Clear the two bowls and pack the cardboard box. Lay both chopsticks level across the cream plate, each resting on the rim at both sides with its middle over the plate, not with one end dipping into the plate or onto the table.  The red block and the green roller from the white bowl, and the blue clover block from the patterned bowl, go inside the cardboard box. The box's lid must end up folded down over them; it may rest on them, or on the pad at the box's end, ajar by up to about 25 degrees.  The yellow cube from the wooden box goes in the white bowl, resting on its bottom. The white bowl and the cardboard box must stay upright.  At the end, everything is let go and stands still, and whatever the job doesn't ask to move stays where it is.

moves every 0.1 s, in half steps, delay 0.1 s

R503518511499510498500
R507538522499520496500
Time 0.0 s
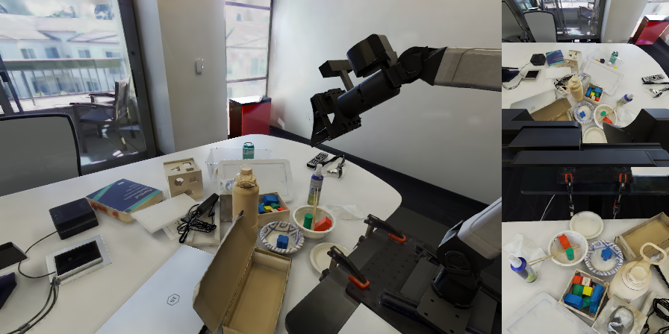C528 R548558395446561558576505565073

R512562534497530495500
R518588542494538490500
R522604545491544487500
R521602547491546487500
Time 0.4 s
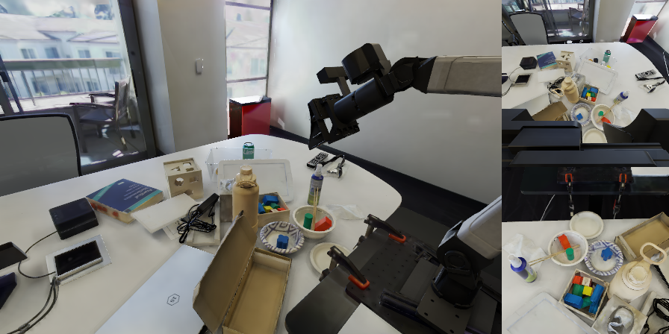C528 R549566400456562565584504553073

R523594547494548490500
R523590547496548491500
R524592545496548491500
R526594546496548491500
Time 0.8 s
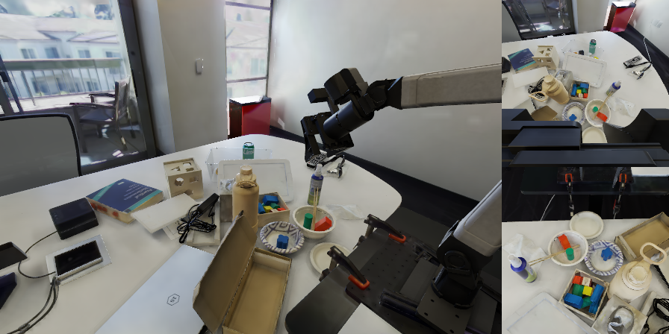C528 R551577407473565571594501535073

R526596544496548491500
R529594542496548491500
R530594543496548491500
R533594541496548491500
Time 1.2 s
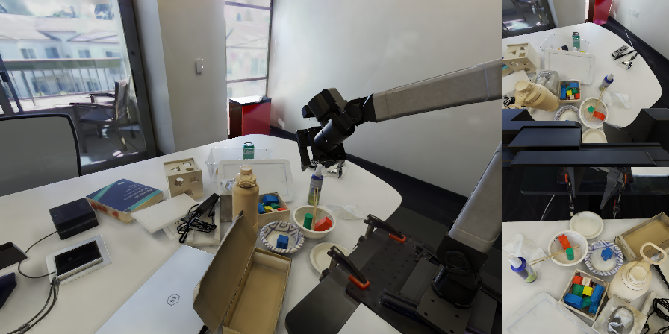C528 R553590413491568573599497515073

R532588543498548491500
R530582545500548492500
R525574548502548492500
R522570551504548493500
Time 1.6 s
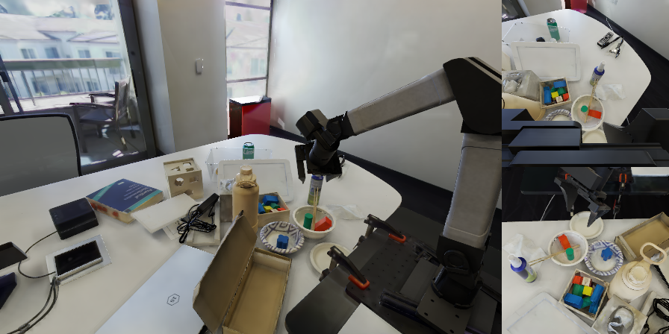C528 R556604419510570571599492494073

R527570550502546492500
R532572545500544492500
R532554529500534494500
R532550518498522493500
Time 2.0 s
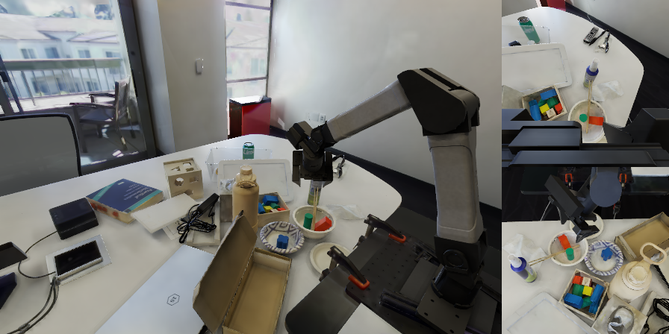C528 R558613428525569568596491474073

R530544514498512493500
R527546517498508493500
R522546520497506495500
R517534515497504495500
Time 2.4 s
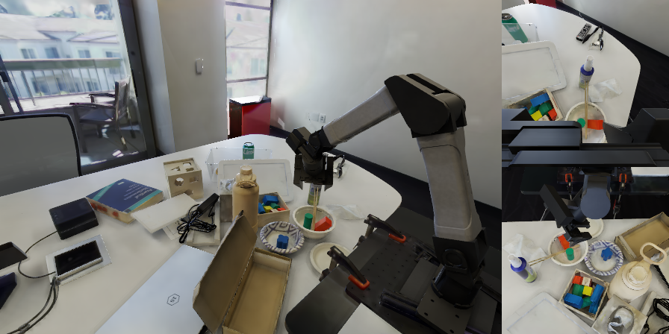C528 R561618430529569566595490470073

R513528514
R511526513
R511530513
R514534512497500495500
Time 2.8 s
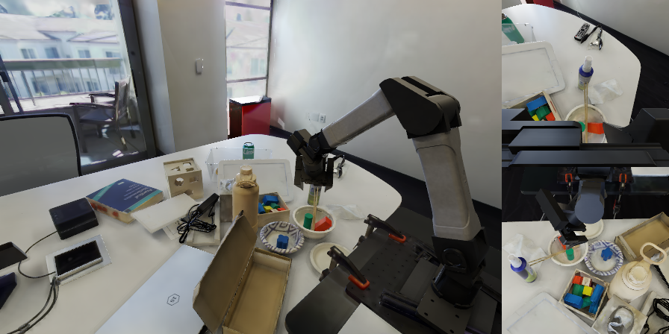C528 R561619432529568567594491469073

R514534510495498495500
R512534509495498495500
R511530505495498495500
R508526502495498495500
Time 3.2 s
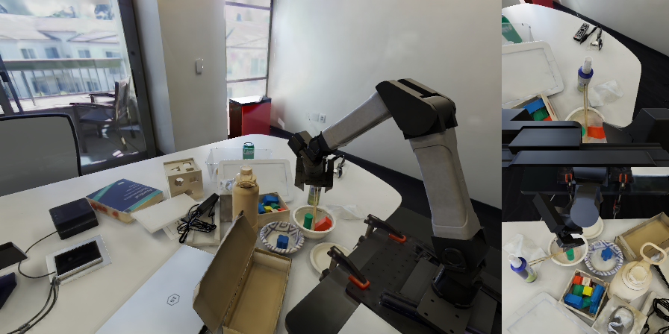C528 R563621434530568567594490468073

R507522498495498497500
R507522496495498497500
R507522496495498497500
R508522494495498497500
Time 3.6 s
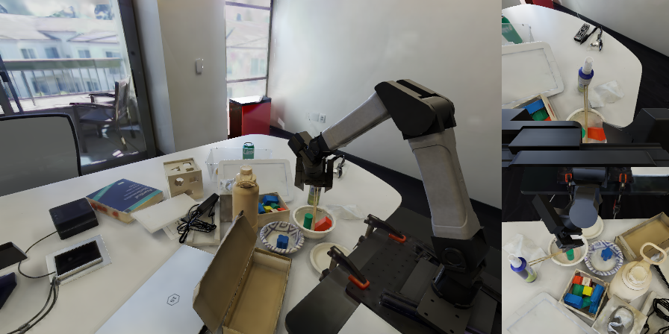C528 R563621435529568568595490469073

R508522494495500497500
R506518493495500497500
R504512493
R501504494
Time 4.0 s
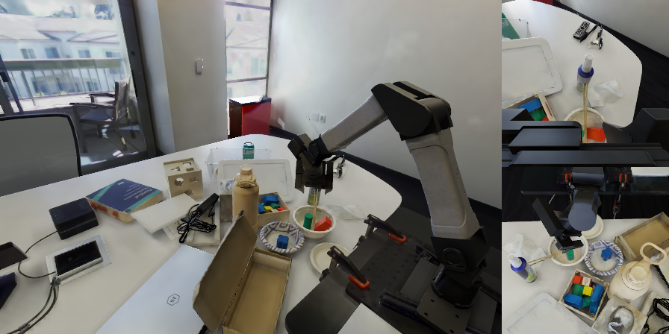C528 R563624434530568566594488469073

hold
hold
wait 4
R508518510500500500495
R513536524500500500495
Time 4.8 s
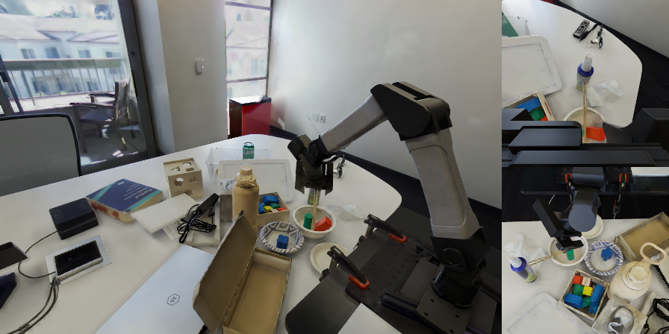C528 R563624434530569566594488469072

R521558540500500500490
R524572551500500500490
R511546548503498503495
R501530554509496504490
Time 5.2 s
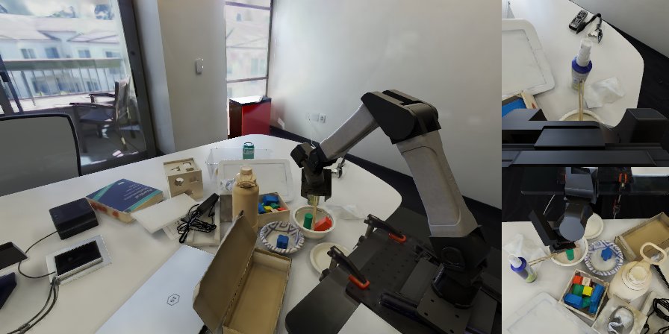C528 R570636437533571562593484468057

R494518558513496507490
R490514555513496507490
R494520548509496504496
R502520540507498504490
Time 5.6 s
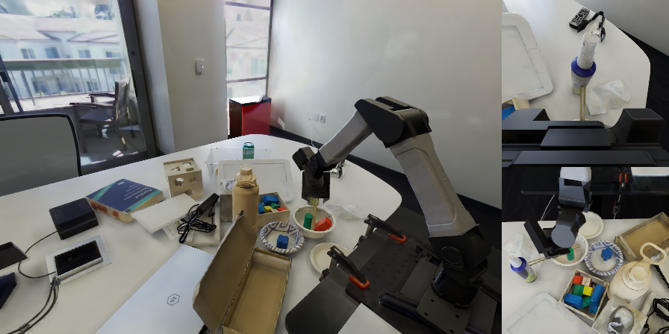C528 R570639442531570564594486470031

R502518540507498504500
R499510535507500504496
R496508532507500504494
R494506532507498504500
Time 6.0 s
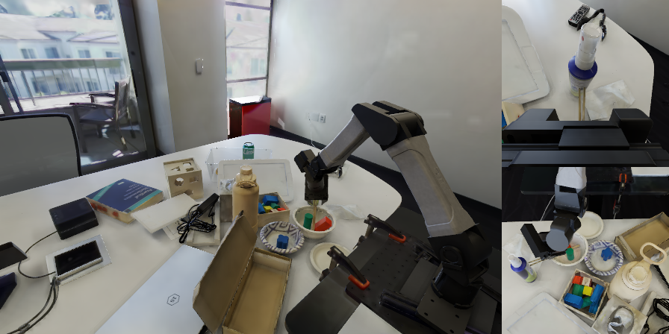C528 R571643444531570564594486470030

R496508532507498504500
R498510531506498501500
R500510531
R499506527
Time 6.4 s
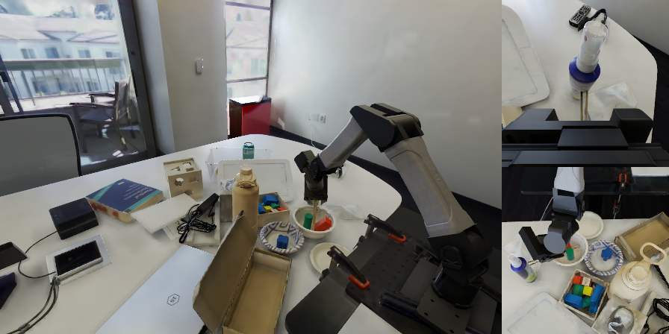C528 R571645447531570564594486470033

R497502522505500503500
R495498519505500503500
R495498519505500503500
R496498517505500503500
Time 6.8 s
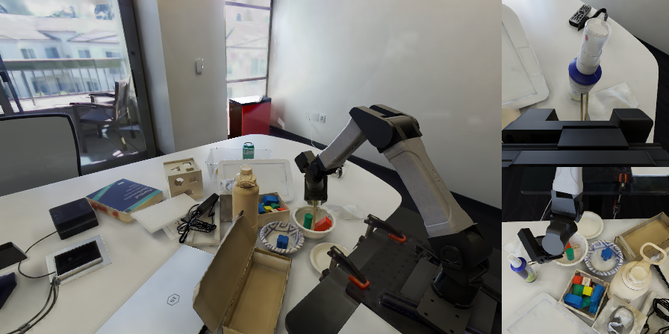C528 R572645447530570564594486470033

R496500516
R497500514
R498500510
R499498506
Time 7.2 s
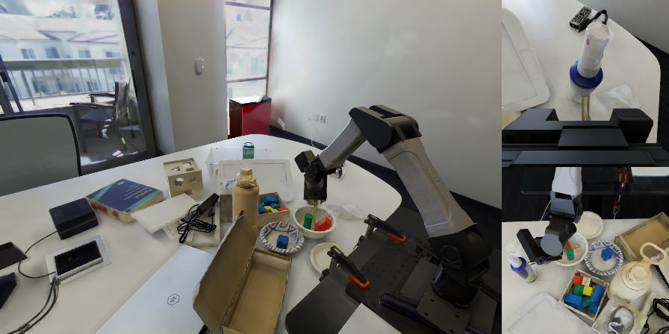C528 R571645449530570565595488470033

hold
hold
R500500500500500500495
R500500500500500500495
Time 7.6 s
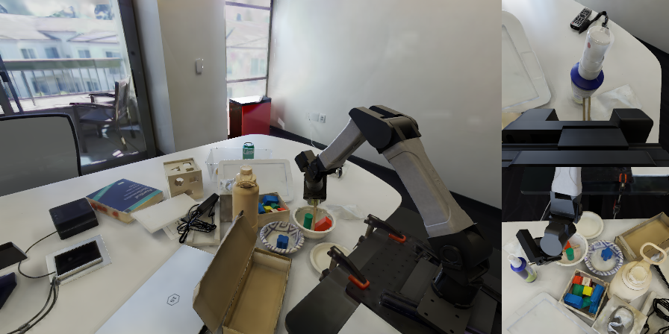C528 R571645450530569566595488470029

R500500500500500500490
R500500500500500500490
R500500500500500500495
R500500500500500498494
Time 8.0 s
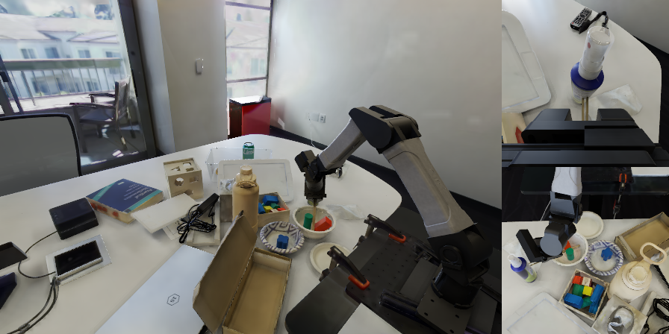C528 R571645450529569566595488470017

R500500500500500500491
R500500500500500500495
R500500498500500500495
R500500500500500500495
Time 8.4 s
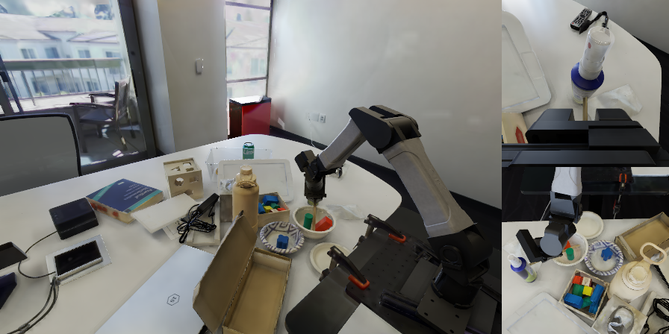C528 R571645450529569566595488470007

R500500498500500500495
R500500498500500500505
hold
hold
hold
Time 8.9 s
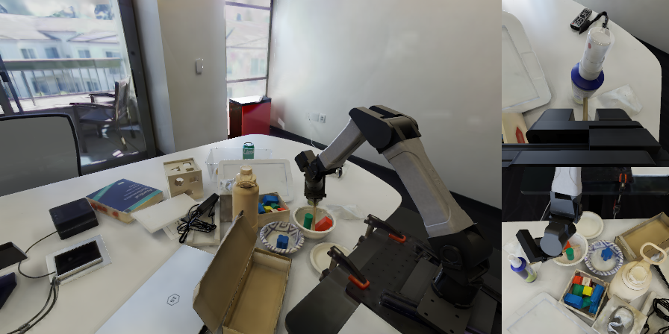C528 R571645450529569566595488470006

R499486504
R499472512504500501500
R499444510500500500500
R500416508498500501500
R497394503493498502500
R494378500491496502500
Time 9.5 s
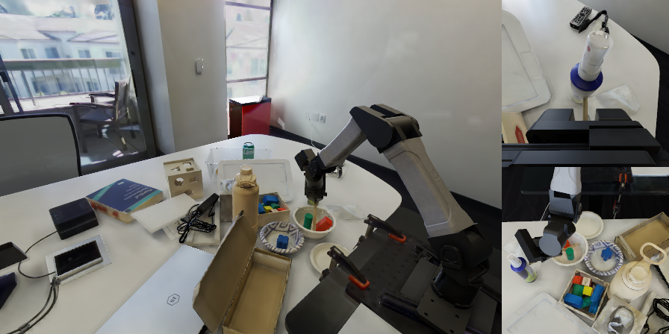C528 R572641449530571564595487470006

R488398497484482504500
R489430487477470502500
R490464475468462502500
R490482465463456501500
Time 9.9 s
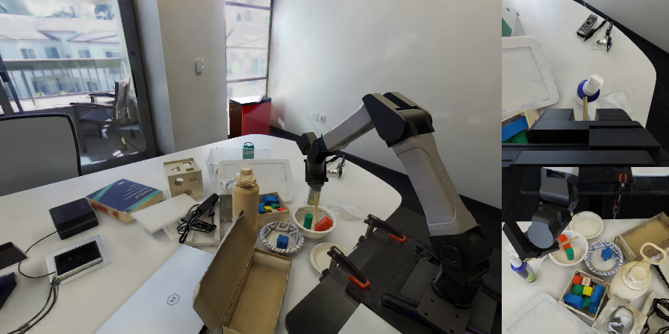C528 R569631450522576562597487481006

R486484464463454501500
R482482467464452503500
R482484467464450503500
R485490463464450503500
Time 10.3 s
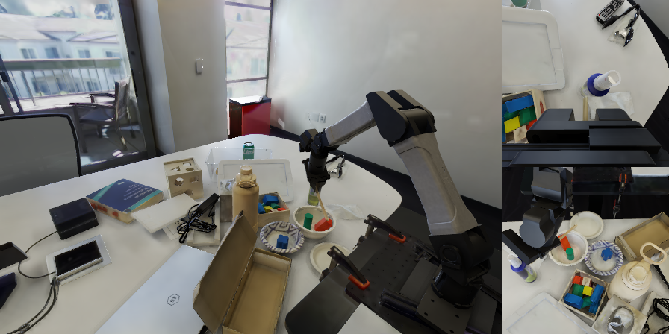C528 R567629447508585552599488504006

R488496458471448501500
R490506450477444500500
R491510444482442499500
R492506442488440499500
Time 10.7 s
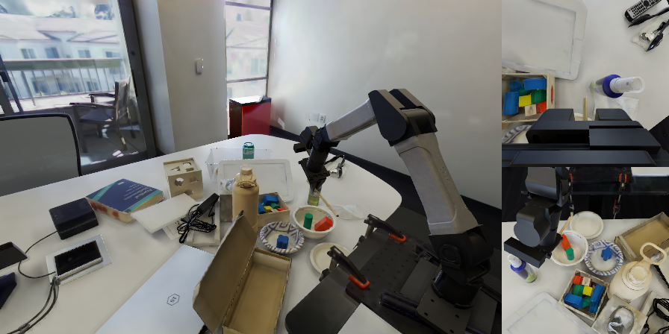C528 R566631442496591541595490530006

R487490453495440503500
R481470470502440507500
R477460484508440510500
R477462484508440510500
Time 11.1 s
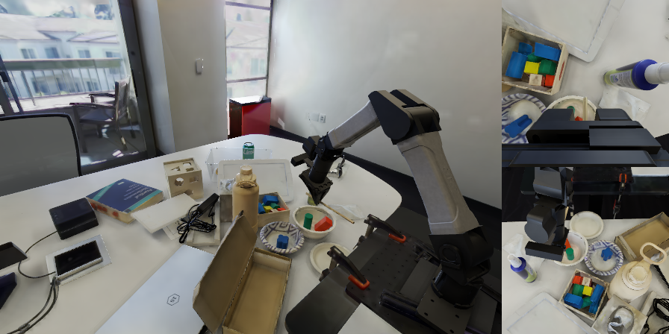C528 R567634434486594532583494555006

R479470478506440510500
R481478470504440507500
R481480468502438507500
R482478467502438507500
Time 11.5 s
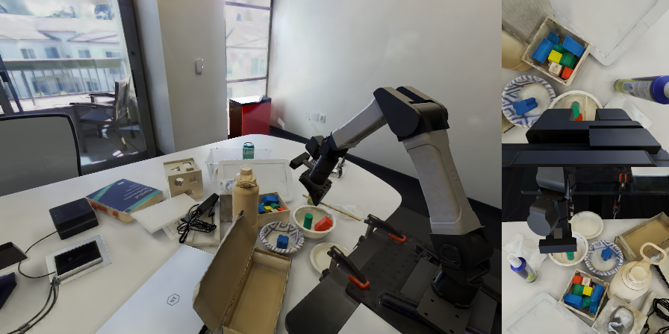C528 R566635429475593526565497576006

R481476468504438507500
R482476465504438507500
R483480461502438507500
R482482458502438507500
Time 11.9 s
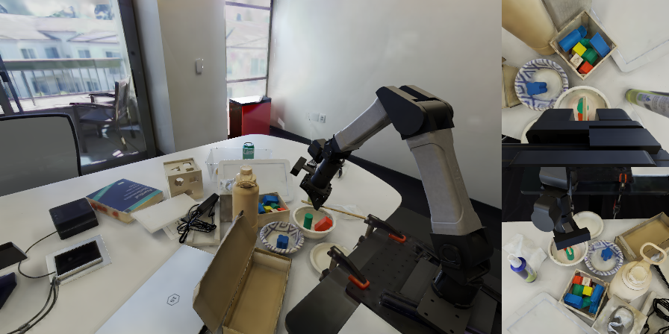C528 R565635425466592517542499591006

R483490438500438506500
R484496418497438503500
R487502406498438501500
R487504406500438502500
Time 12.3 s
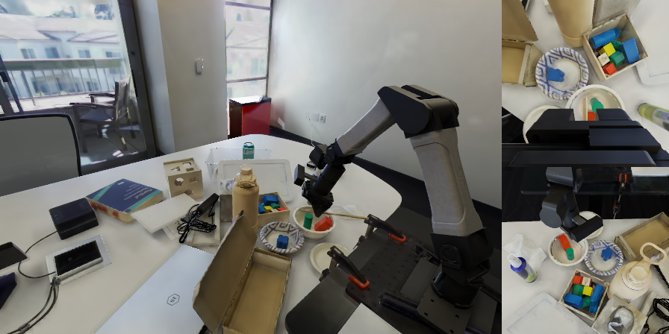C528 R564638414462592504514502599006

R490506409501440504500
R489504421503442505500
R487494453507458506500
R485492463507462506500
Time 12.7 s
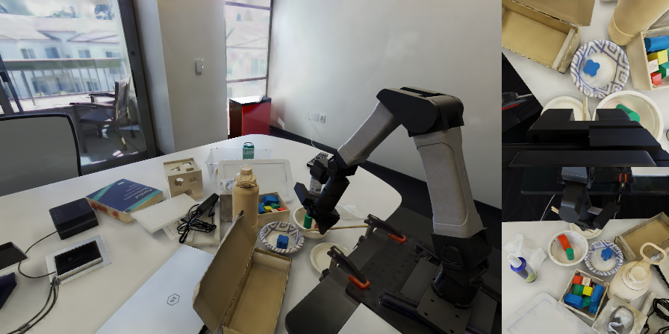C528 R564642399464592489487507599006

R485490469508466508500
R486492466506468508500
R488494464505472505500
R489492470503476505500
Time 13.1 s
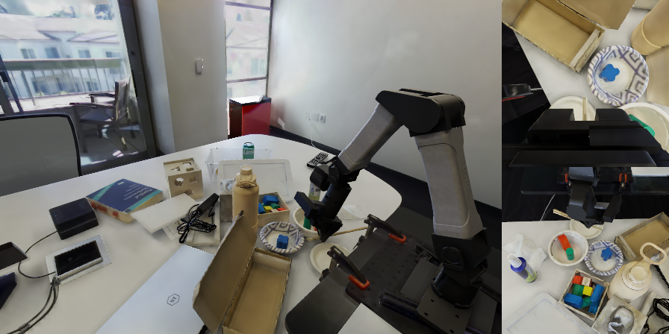C528 R564644394464592484473506596006

R489490479505478505500
R490488483505482505500
R490488483505484503500
R490488483503484503500
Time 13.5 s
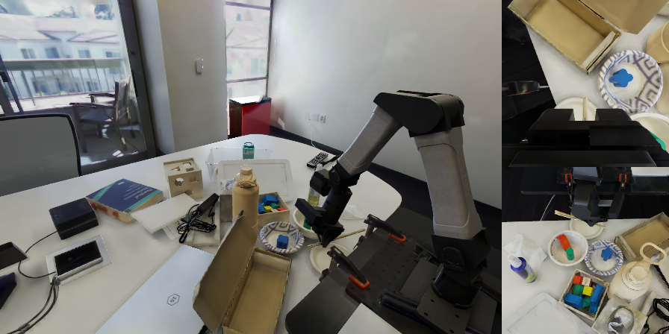C528 R564645390465592481465506593006

R490488483503486503500
R491488485503488503500
R495486488503492503500
R493484494503494505500
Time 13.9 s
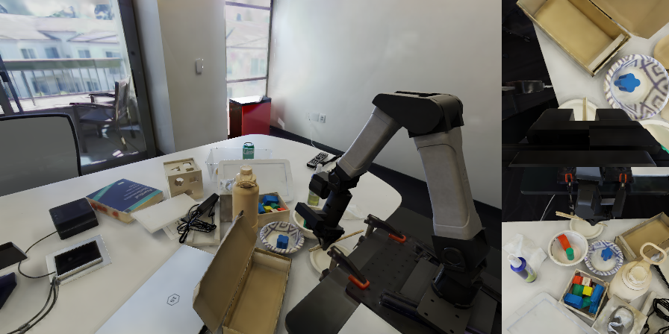C528 R563645388466592479461506592006

R492482498505496505500
R492482500505496505500
R492482500503496503500
R494486500
